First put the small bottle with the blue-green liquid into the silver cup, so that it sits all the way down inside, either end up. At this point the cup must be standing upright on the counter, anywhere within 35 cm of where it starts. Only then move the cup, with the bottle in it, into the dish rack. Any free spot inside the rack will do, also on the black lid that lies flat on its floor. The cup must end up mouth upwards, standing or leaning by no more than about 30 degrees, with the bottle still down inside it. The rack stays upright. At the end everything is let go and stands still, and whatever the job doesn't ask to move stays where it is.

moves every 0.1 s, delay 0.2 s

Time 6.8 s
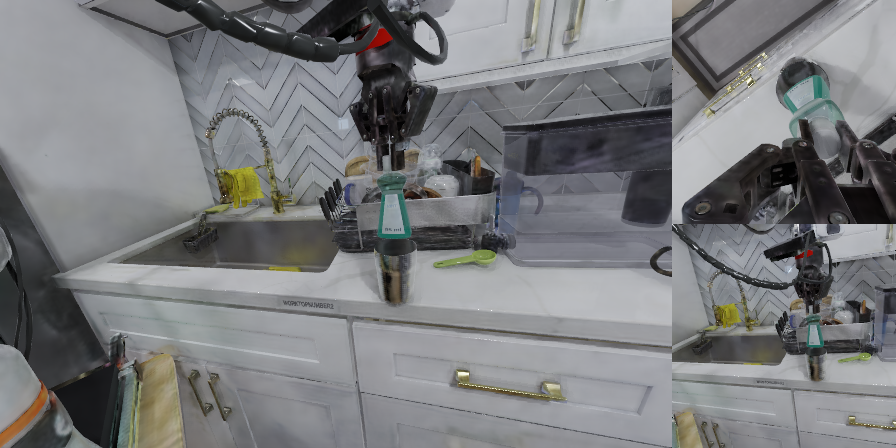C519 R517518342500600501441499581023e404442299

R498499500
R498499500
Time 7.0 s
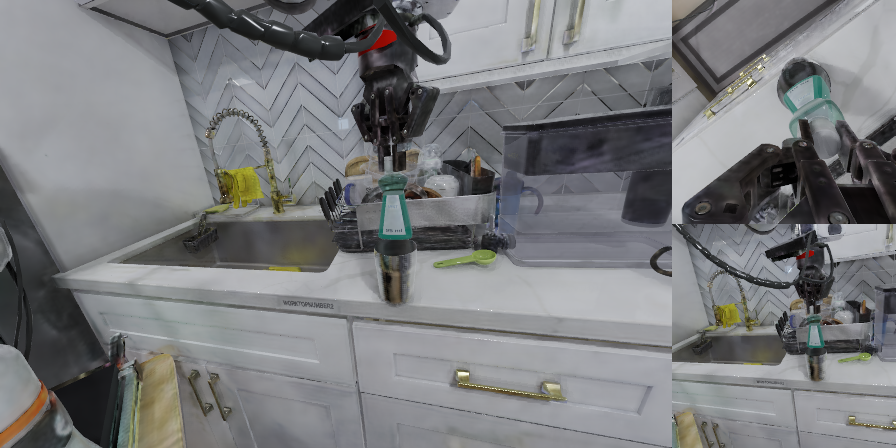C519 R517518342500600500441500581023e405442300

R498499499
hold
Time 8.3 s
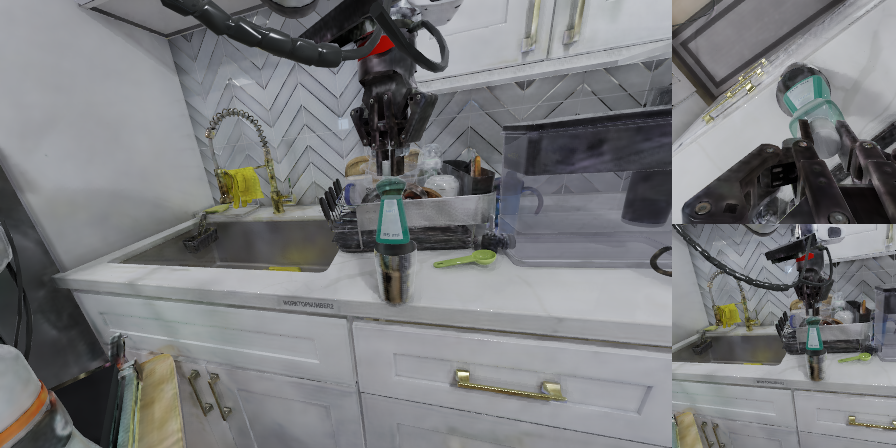C519 R516520342498600500441499581023e405442300

R504547501
R504549502
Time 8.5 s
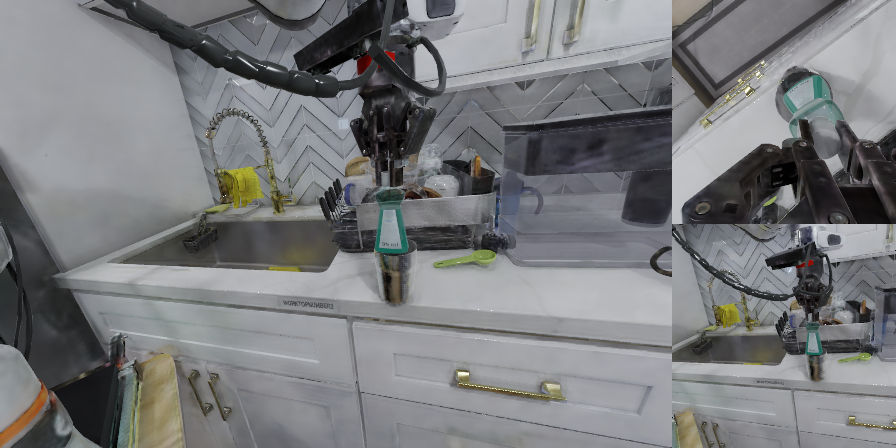C519 R516523341498600500441499581023e405442300

R504544502
R504539502
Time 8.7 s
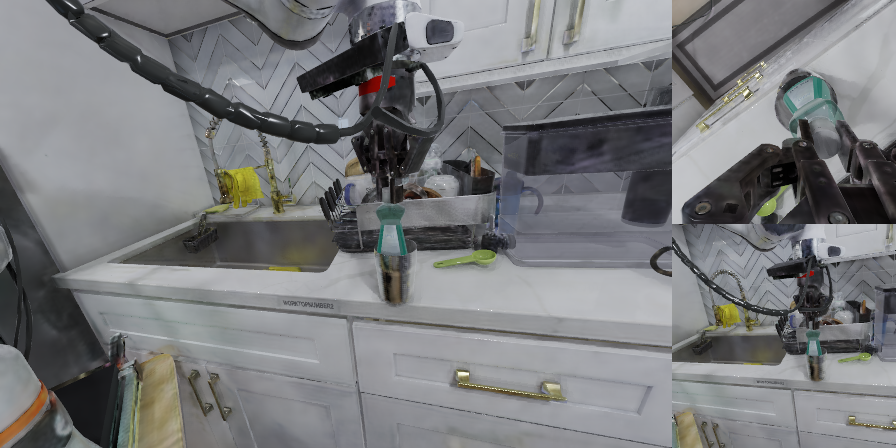C519 R515531341498600499441499581023e406443300

R504530502
R504524501
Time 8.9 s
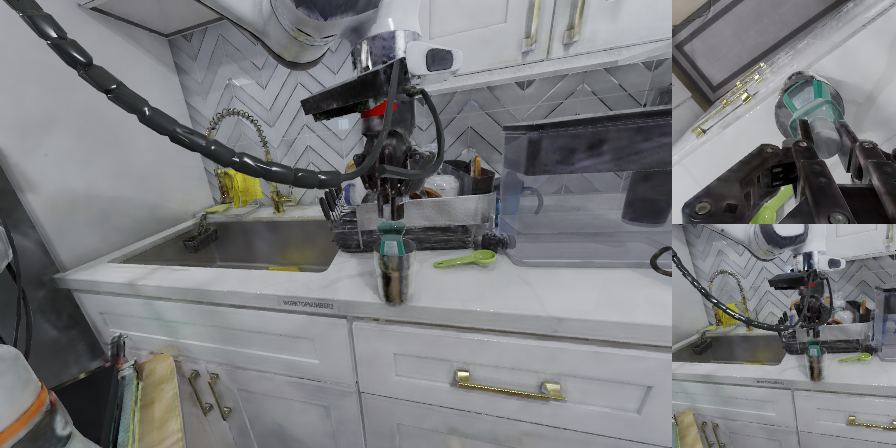C519 R516538341498600499441499581023e407443301

R504517501
R503514502
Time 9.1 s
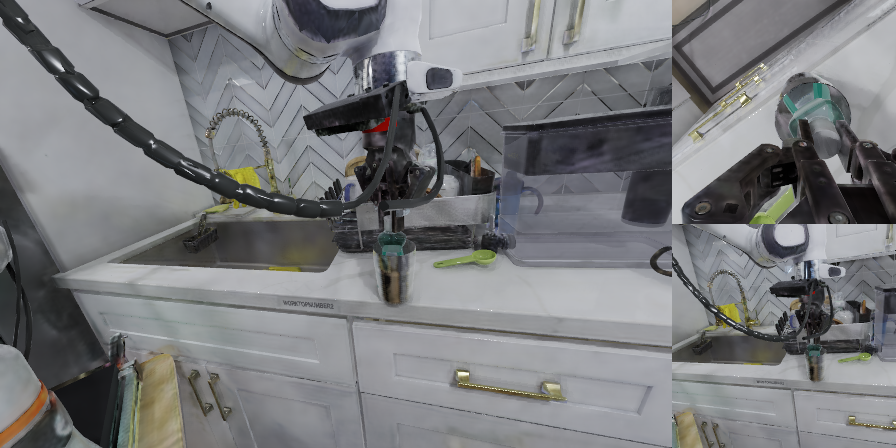C519 R516542341498600499441500581023e408443302

R503510502
R503508502
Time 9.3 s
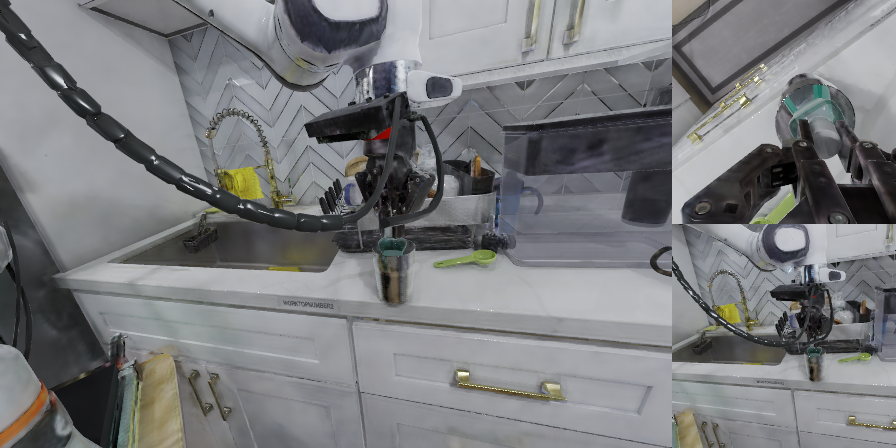C519 R516544341498600499441500581023e409443302

R503507502501500498540
R504506502501500498540
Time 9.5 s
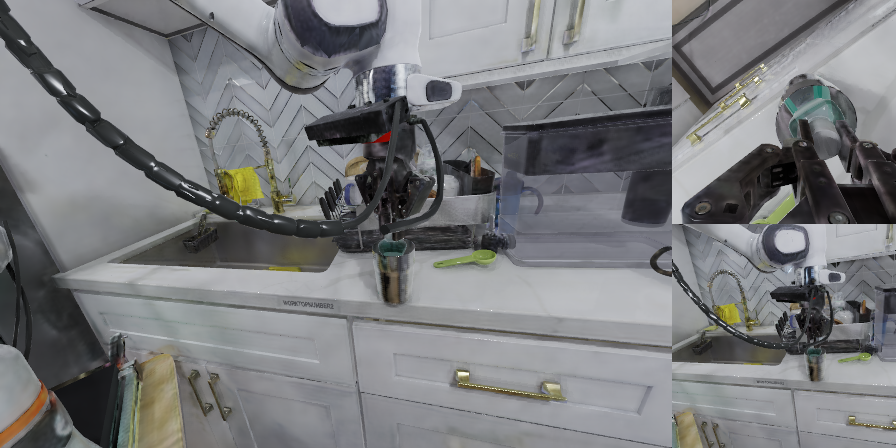C519 R516544341498600499441500581023e409443302

R503506502501500498540
R502504501501500499540
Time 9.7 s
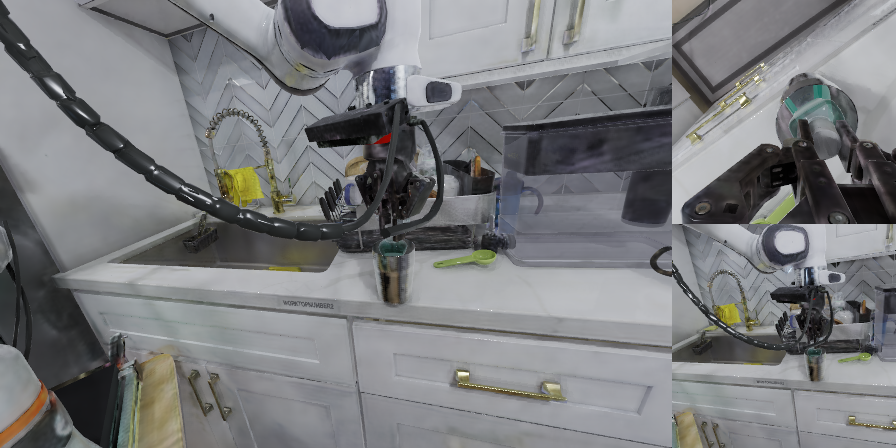C519 R516545341499600499441500581028e409443302

R500503501501500500540
R500502501500500500536
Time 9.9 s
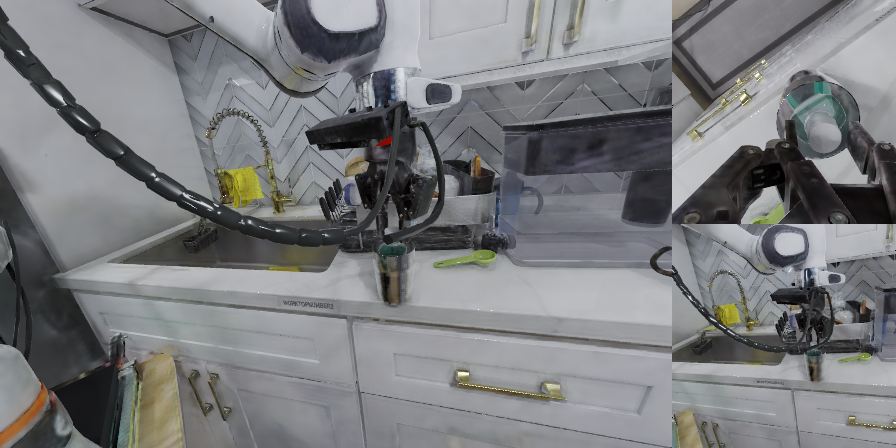C519 R516545342500600500441500581047e409443302

R500501501500500500526
R500500501500500500517
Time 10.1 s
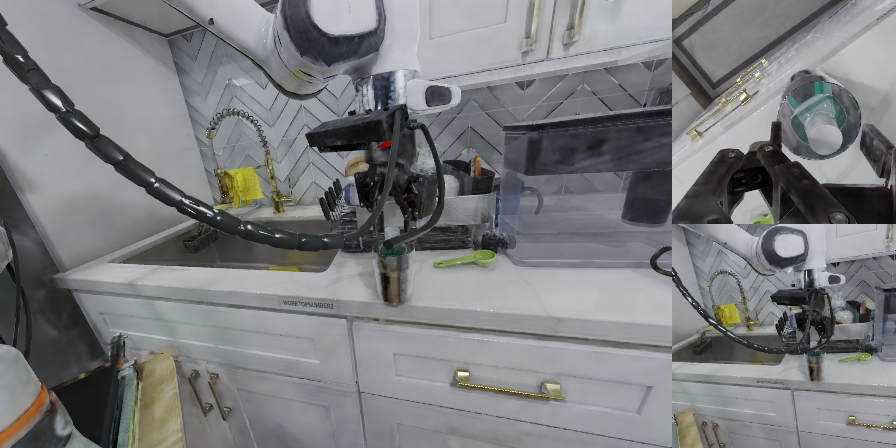C519 R516546342500600500441500581066e409443302

R500500501500500500507
hold
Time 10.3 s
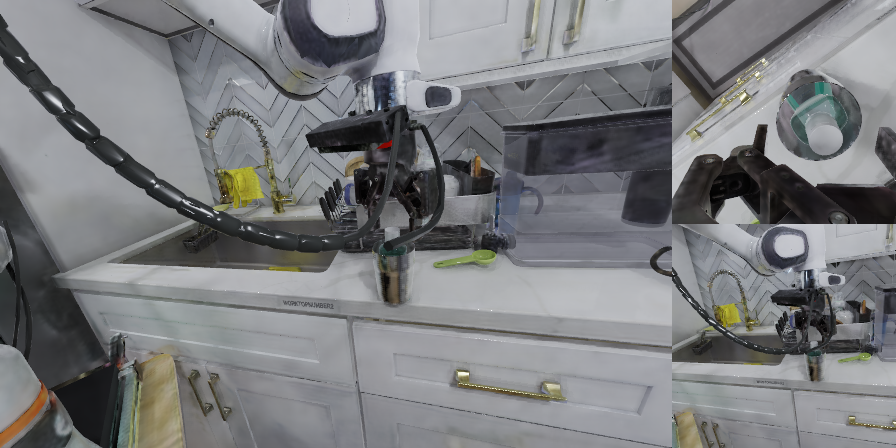C519 R517546342500600500441500581084e409443302

hold
hold
